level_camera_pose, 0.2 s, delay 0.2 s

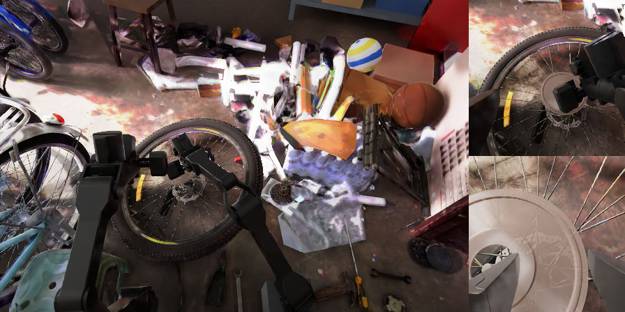R -181 917 592, -27 82 49, 87 0 49, 48. L -263 626 424, -3 64 77, 100 -1 4, 85. Camera 1107, 1 82 57, 100 -1 0
R455729398473582549587500549048 L434657356497564577600499504085

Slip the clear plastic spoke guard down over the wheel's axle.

R455733398472583549587500549045
